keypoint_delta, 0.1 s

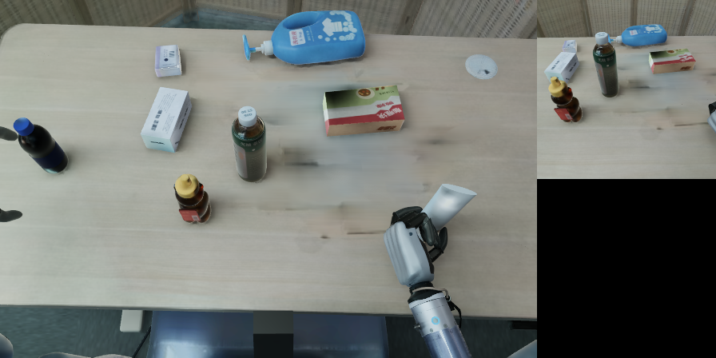R 295 755 291, 56 61 56, -71 0 71, 43, tips -42 88 116, -60 126 133, -60 81 85, -71 68 75, -75 71 47. L -371 578 291, 40 82 41, -10 -41 91, 99, tips -9 65 137, 0 155 137, 8 93 80, 28 73 79, 49 83 86. Camera 834, 0 89 45, 100 0 0

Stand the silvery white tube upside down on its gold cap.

R499500499468502530528503469t500500500i500500500 Lt500500500
